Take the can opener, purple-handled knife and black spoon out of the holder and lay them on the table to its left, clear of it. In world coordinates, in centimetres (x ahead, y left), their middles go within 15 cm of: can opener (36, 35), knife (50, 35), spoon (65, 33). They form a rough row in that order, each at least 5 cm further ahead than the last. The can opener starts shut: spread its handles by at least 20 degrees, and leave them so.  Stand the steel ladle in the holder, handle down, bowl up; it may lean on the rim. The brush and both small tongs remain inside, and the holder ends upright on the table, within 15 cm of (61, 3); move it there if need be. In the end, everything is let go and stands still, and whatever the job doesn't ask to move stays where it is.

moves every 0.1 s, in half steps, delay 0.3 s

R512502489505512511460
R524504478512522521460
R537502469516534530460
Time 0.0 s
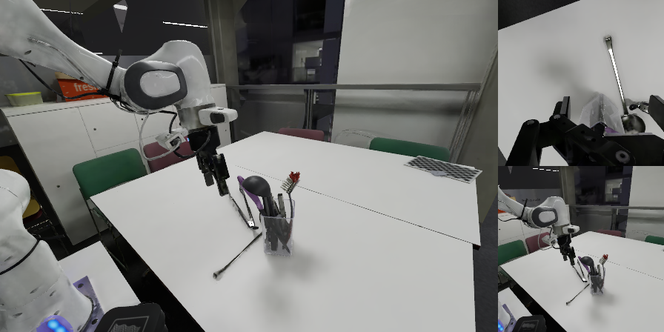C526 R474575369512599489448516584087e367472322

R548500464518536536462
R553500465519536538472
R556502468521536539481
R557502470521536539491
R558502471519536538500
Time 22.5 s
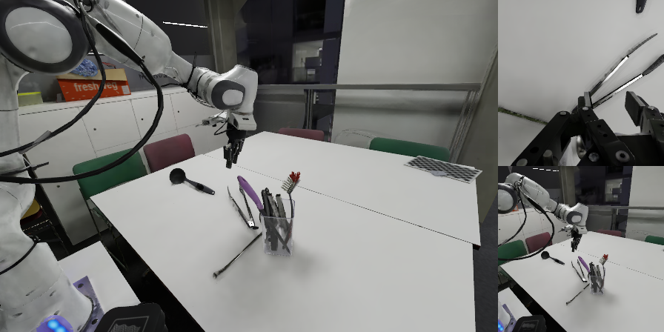C526 R477587438476597508537501593044e410485355

R542460453511488512500
R547460449510486515500
R544470462511490512500
R549476458512488514500
R548480454513486515500
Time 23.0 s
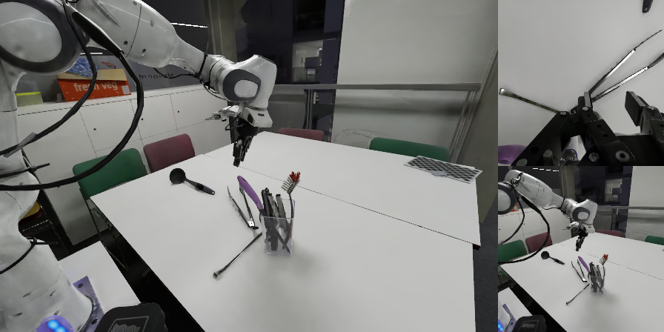C526 R485579427469595511532500595044e412485351

R554480445514486520500
R555488436515484521500
R556496431518484522500
R553502433519482523500
R544504452516486518500
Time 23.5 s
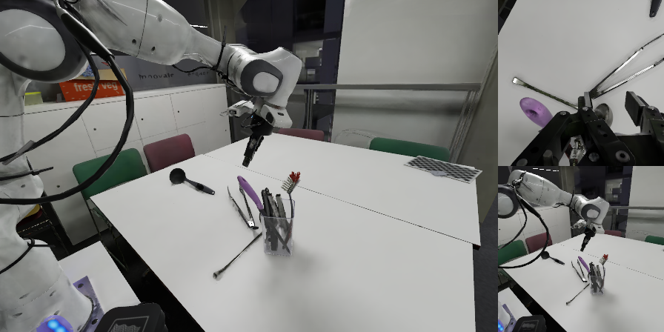C526 R494575415460591513526498596044e419489349

R538506461516486516500e556552499
R532506470515488514500
R528504473514488512500
R525504477510490510500
R522502482509490509500
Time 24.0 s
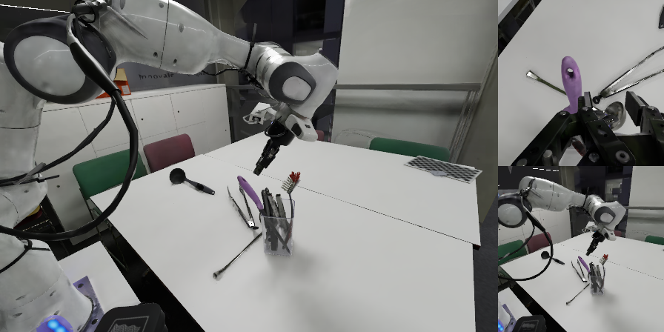C526 R501576402448584516520494598044e429496346

R520502486509492506500
R518500487509494506500
R518500487509494506500
R517498486509494506500
R517500486508496504500
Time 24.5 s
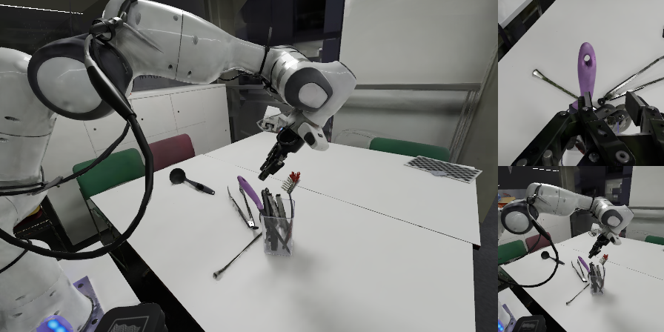C526 R504577396442580516515491598044e434502345

R515500490507496503500
R512498496507498503500
R508496501
R507496503
R505494504
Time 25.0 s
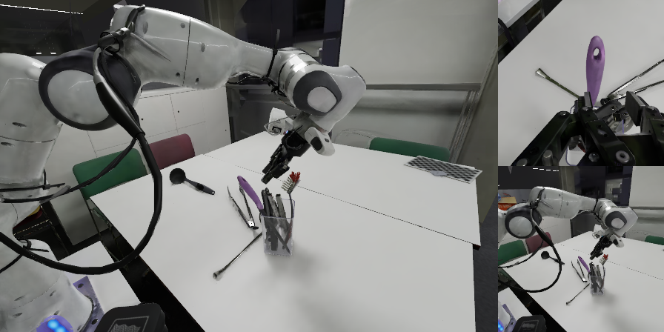C526 R506578393440578517513490599044e437505345

R505494504
R504496502
R503498500
hold
hold
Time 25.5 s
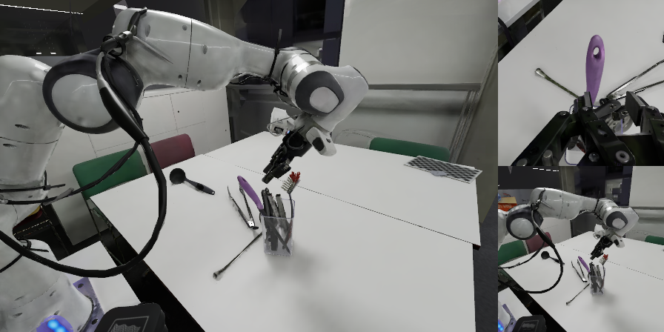C526 R507578393439578517513488598044e438506345

hold
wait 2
R480522499497500500500
R462544498496502501500
R454556498
R447560498494504499500
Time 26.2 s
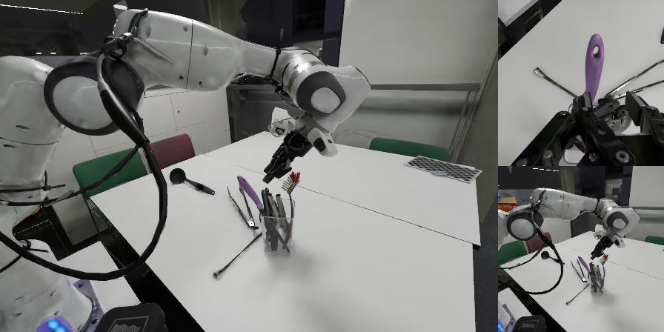C526 R507578394439577518513487598044e438506344

R447550498495502496500
R449540497497502495500
R458524496495502493500
R463520497498502494500
R466516497498502494500
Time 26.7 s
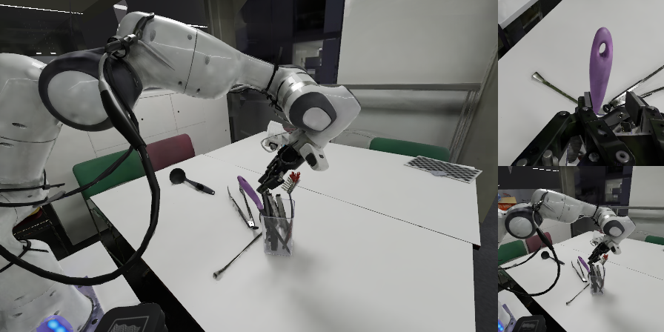C526 R501588394437575518514489598044e437505344

R470516499498502494500
R472518498498502494500
R473516500498500494500
R476516500498500494500
R476514500498500494500
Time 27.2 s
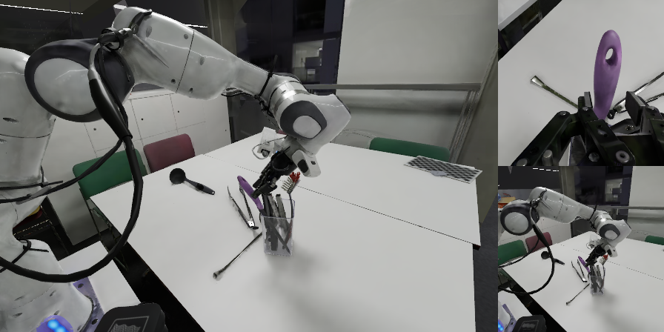C526 R497591395437576517515489598044e434501344

R480510499498502494500
R483506497498502494500
R488502496500502493500
R489500495500500493500
R489500495498500494460
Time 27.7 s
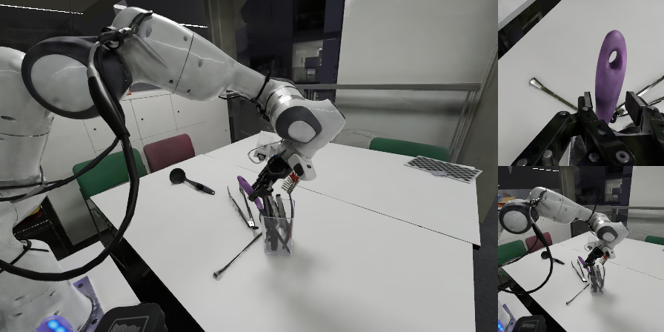C526 R495594395437575517514490598044e433500344

R487498495499500496460
R487502495498500497460
R489506495497500500469
R492506496498500501474
R495506496498500501475
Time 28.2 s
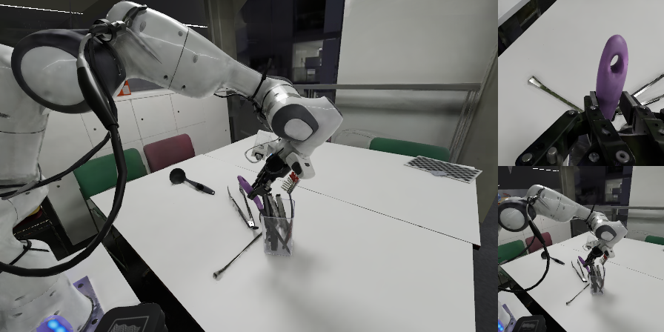C526 R494593395439577518514489598028e432498344

R498506497500500503475
R498506497
R500506497
R499506498
R499506498
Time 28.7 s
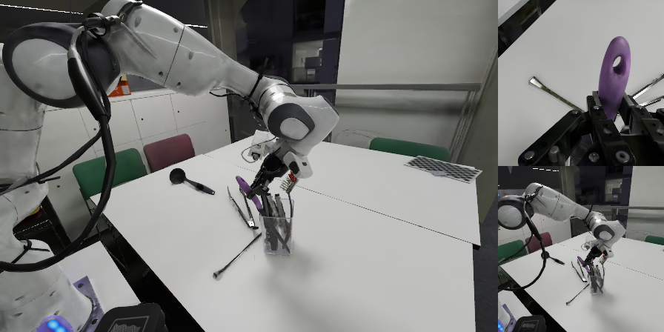C526 R493593395440578517515489598025e430497344

R499504498
R499504498
R499504498
R499504498
R502504499
R502504499
R503504500
R504504499
R506504501
R507504500
R507504500
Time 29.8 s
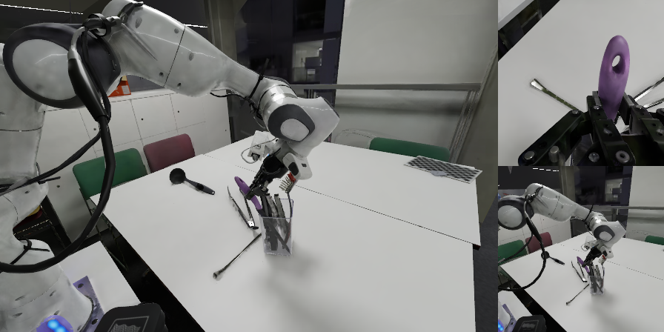C526 R492594395439577517514490598025e430497344

R493472507
R480442514
R465410520
R455382527
R449364531
R444358532499504496490
R438350534498504494490
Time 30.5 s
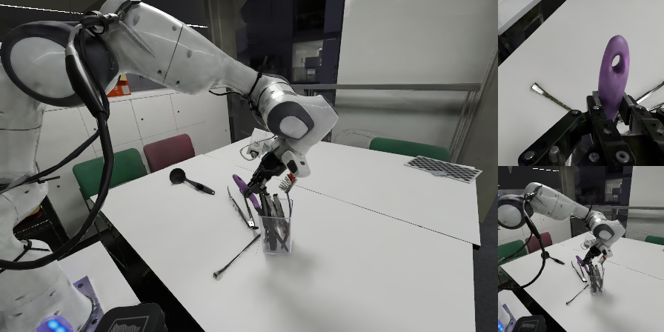C526 R490590395437576517514490599025e429496344

R435346536498504494490
R431340537498504494490
R429338538500504493490
R424370544499506491490
R421404551497506490490
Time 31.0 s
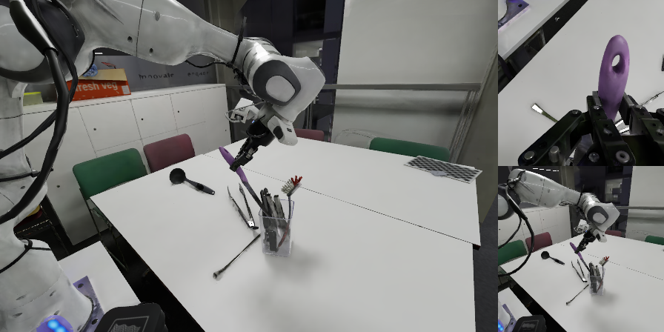C526 R481568400437576516513490599025e419488344

R429440548497506490490
R427474552496508488490
R427496556496510483490
R425508563496510481490
R439502548496510483490
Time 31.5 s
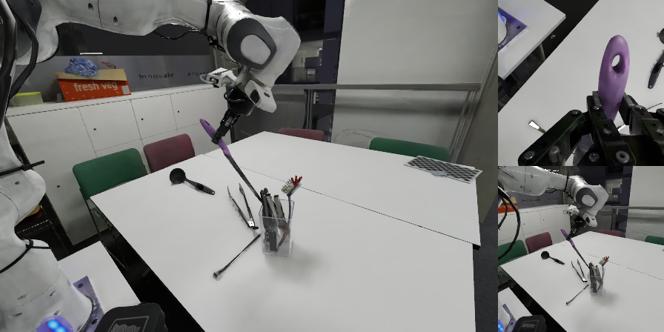C526 R469550408439577515512490599025e407481343

R437500550497510482490
R437500552496512481490
R430504560498512480490
R441500549499510481490
R438500551499510481490
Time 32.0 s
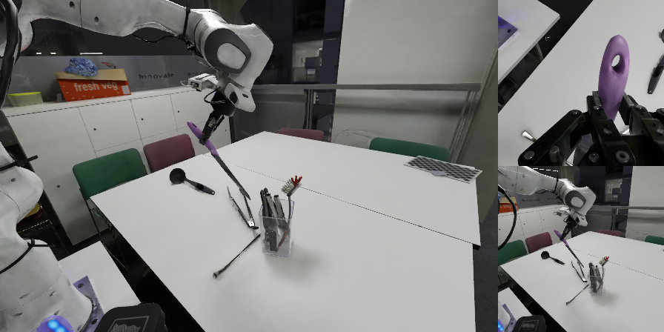C526 R458554417443581514513493599025e398477344

R438502551498510480490
R432504560498510480490
R444500549499510481490
R441500552499510481490
R441500552499510481490
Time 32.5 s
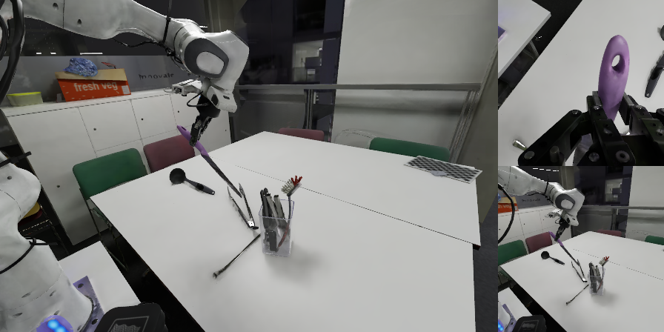C526 R446558426449585513515494599025e391475344

R434504559498510480490
R447498550499510481490
R444500552499510481490
R442500553501510480490
R437504560499510478490
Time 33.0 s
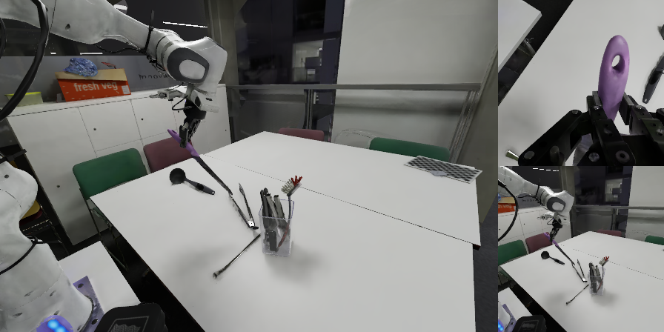C526 R435562435454588511517496599025e385474344

R449498549500508483490
R445498551499508481490
R447500553501510480490
R441504559499510478490
R452500546498508480490
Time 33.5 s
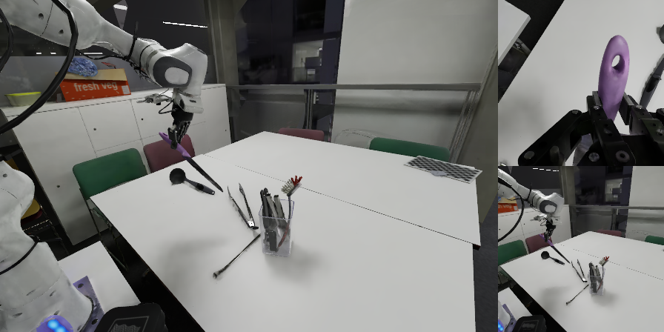C526 R424566444460591510519497598025e381474345

R450502547498506480490
R451502555499506478490
R445506564499508478490
R455502554499506481490
R451504559500506483490
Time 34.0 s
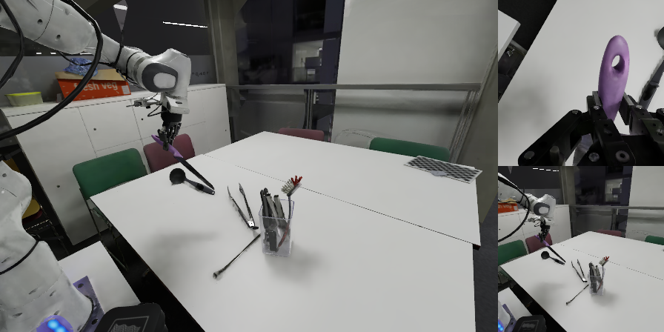C526 R413570452466594509521498598025e378474346

R450506565500506483490
R442508573501508480490
R453502565501506484490
R449498570501506484490
R448498576504506485490
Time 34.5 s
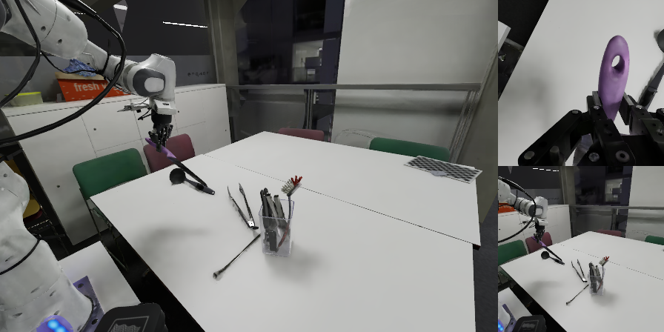C526 R402574459474596506523500597025e378474348

R440500584503506483490
R450494575504506488490
R447500577504506488490
R446504580505506487490
R441508583504506485490
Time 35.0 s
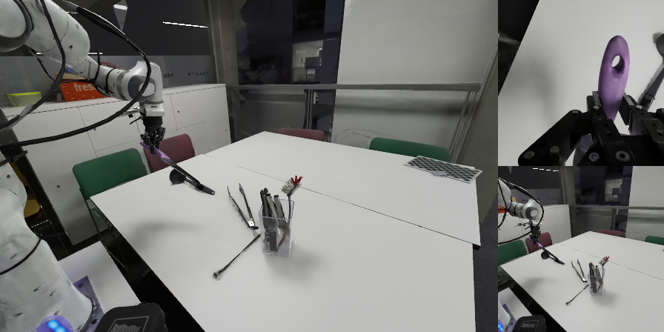C526 R392579467482598503525501597025e381476354

R435520585503508483490
R435528585503508483490
R443526579504508485490
R453538575504508485490
R462544571503508483490
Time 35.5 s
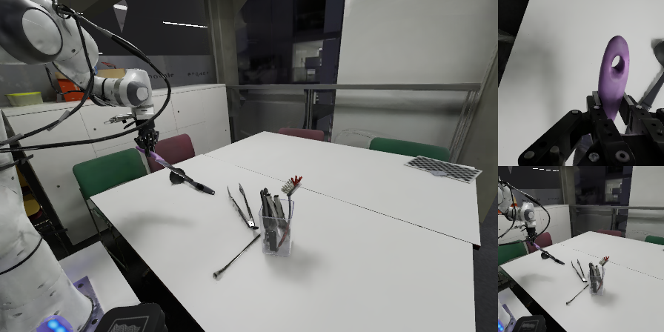C526 R382586476492600500527502596025e385480362

R469542566504508485490
R472550561503508483490e492542565
R477554558504510482490e485544562
R481556553504508482490
R483560549504508482490
